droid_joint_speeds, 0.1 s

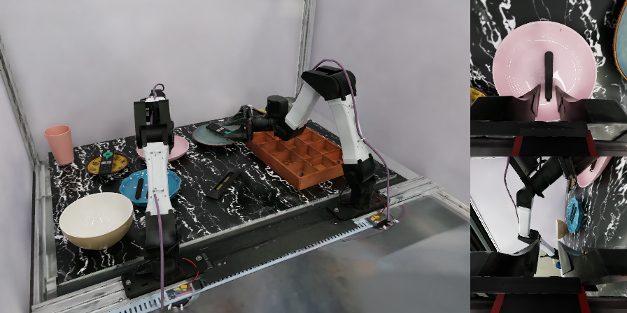R joints 15 116 50 66 -54 90, 377 -37 158, 36 93 -1, -1 0 -100, 40. L joints -16 148 130 -40 2 3, 574 137 24, 51 -19 -84, -34 -94 0, 31. Camera -633 421 705, 78 -37 -51, -44 -90 0

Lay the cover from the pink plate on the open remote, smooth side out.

[0.00, 0.00, 0.00, 0.00, 0.00, 0.00, 0.52, 0.00, 0.00, 0.00, 0.00, 0.00, 0.00, 0.64]
